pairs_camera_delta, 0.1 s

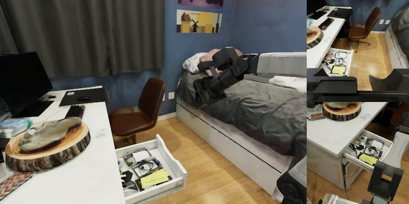R 217 15 637, -37 37 85, 87 -20 46, 73. Camera 497, -2 -92 -39

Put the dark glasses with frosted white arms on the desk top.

position x=-85 y=+50 z=+38 rotation rx=-2.3 ry=-15.9 rz=-5.7
